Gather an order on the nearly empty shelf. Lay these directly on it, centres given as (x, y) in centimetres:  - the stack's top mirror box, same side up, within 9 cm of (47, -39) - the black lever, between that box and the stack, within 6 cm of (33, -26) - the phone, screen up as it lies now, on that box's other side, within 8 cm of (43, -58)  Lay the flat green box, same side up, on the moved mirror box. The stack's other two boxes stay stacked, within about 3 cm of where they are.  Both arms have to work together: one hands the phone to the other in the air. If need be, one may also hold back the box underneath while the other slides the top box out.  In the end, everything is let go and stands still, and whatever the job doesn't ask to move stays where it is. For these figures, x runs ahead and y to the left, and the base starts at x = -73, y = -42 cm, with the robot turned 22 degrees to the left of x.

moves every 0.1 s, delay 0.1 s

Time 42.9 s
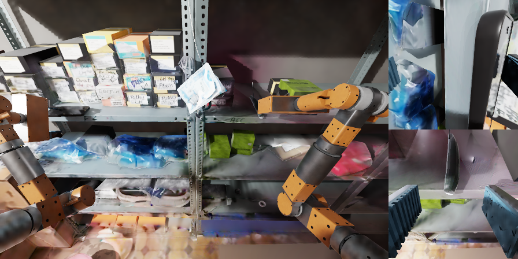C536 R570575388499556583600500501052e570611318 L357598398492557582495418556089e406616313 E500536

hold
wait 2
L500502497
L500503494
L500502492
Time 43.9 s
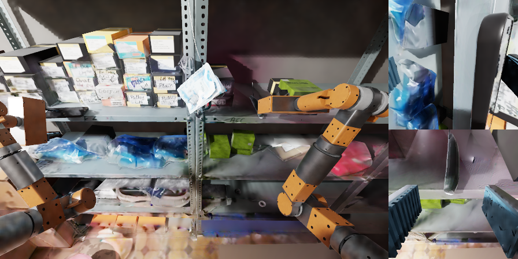C536 R570575388499556583600500501052e570611318 L357598394492556583496417555089e407617312 E500536

L500488499
L500484501
L500484501
L500491500
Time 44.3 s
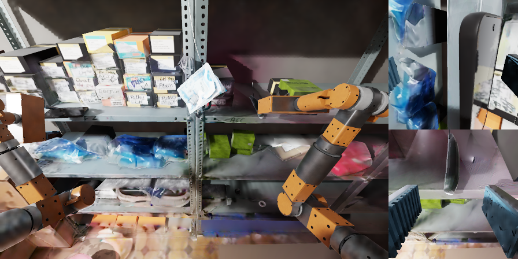C536 R570575388499556583600500501052e570611318 L358595394492557582496418557089e406615314 E500536

L500497500
hold
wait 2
L499500500504500499500
L499499500508500499500
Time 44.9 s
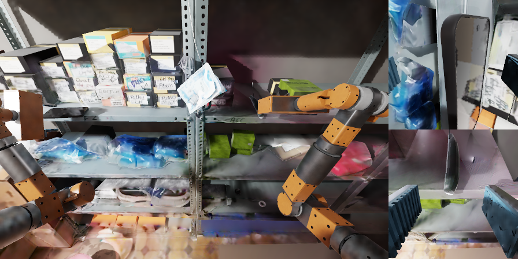C536 R570575388499556583600500501052e570611318 L358593394493556583495417555089e406615314 E500536

L498499499514501500486
L498499499520503501486
L497501498521503501483
L497501498522503500487
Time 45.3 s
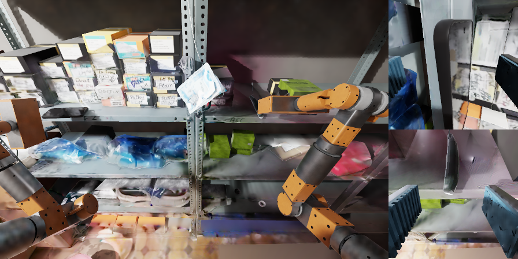C536 R570575388499556583600500501052e570611318 L357591394495533594498406533074e410623307 E500536

L496502497521503500484
L496503497520502500488
L498503502512501500480
L500504508504501500483
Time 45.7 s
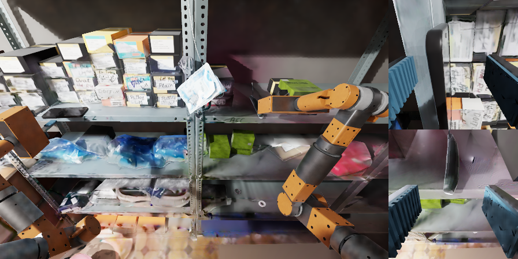C536 R570575388499556583600500501052e570611318 L355590394499502600500400502053e414634296 E500536

L500500506502501500460
L500500501500500500460
L499500500500500500468
L500500500500500500480
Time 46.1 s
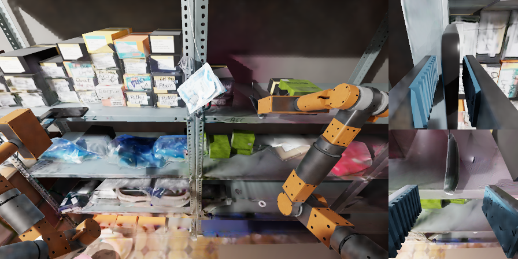C536 R570575388499556583600500501052e570611317 L355591396499499600500400499015e414635294 E500536

L500500500500500500491
L500500500500500500491
L500501500500500500491
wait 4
R496503493500498500500 L500492496
R491505487500496500500 L500484493
R484506477500493500511 L511483480500510500491
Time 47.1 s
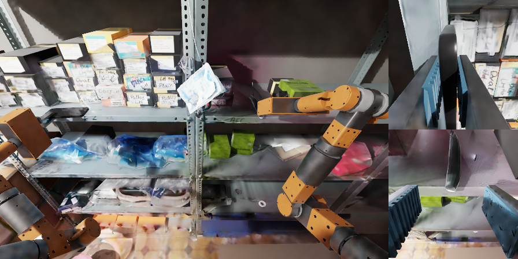C536 R569576387497556583600500503052e570612317 L356590395500500600499400500011e412635294 E500536

R478508469500490500511 L522485467500519501491
R477509468500490500511 L526490459500524501491
R478510467500490500507 L534494455500529501491
R477510468500490500510 L539502463500524501491
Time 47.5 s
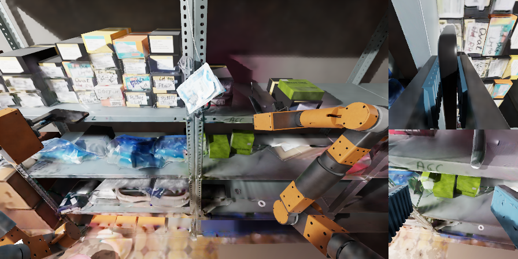C536 R560579373485557581598500518069e567615313 L369584380533501594500400501011e399637290 E500536

R476510470500490500508 L544509472500518501491e492511481
R474511471500490500511 L552517482500514500491e512515480
R473513473500491500508 L556524490499511500491
R472514476500492501505 L559524491500511499491
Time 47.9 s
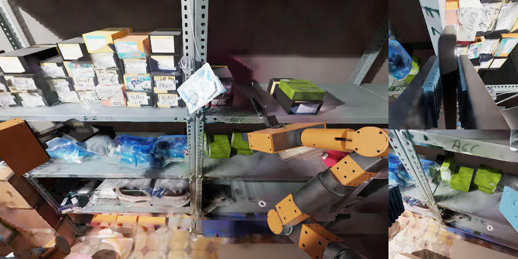C536 R549584360473557578595500533084e562619308 L389589369557501582502400501011e396642282 E500536

R471515477500493501500 L559523491500510499491
R469516479500493500500 L560523491499510500491
R467517481500493500500 L560523491500510499491
R466519484500494500500 L559523492500510499491
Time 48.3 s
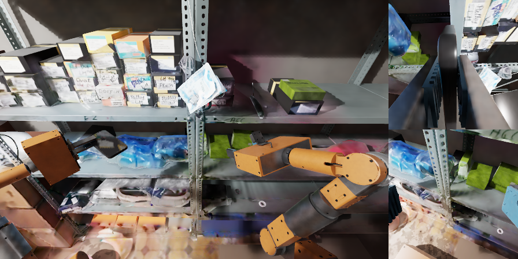C536 R536590350464556575590500543087e555626298 L415599366569501572501400500011e412646276 E500536

R466520485499495500500 L559524491499511499491e529507480
R465521485499495500500 L560523491500511499491e528506479
R465520486500495500500 L559524491500510500491
R465521486499495500500 L559523491499510500491
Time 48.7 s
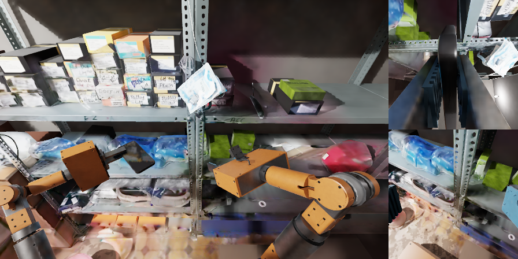C536 R521598343458555572586499551087e551634284 L440609363580501561501400500011e426648269 E500536

R465521486499495500500e503515475 L560522491500510499491
R465519489499495500500e505512481 L556521491500510499491
R466517493499496499500 L552520491499509499491
R465512500 L537514494500506499491
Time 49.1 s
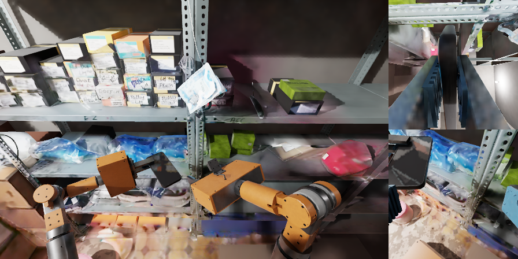C536 R505606338453556568582500557087e551640273 L465619359588501548501400501011e438648263 E500536

R465507506 L523508496500504499491e499503492
R472504506 L511504498e491505495
R479502505e501498507 L502502499
R490501503e504500508 L500500500
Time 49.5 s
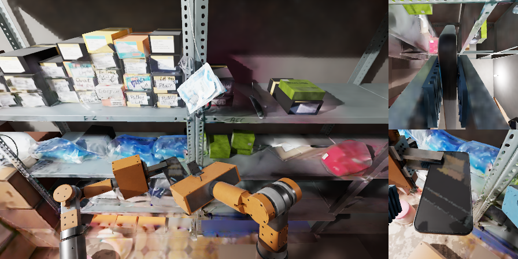C536 R492609340453557567582500557087e548640270 L474622358590500543500400501011e440648260 E500536

hold
hold
hold
R498505503
R496511505501502500500
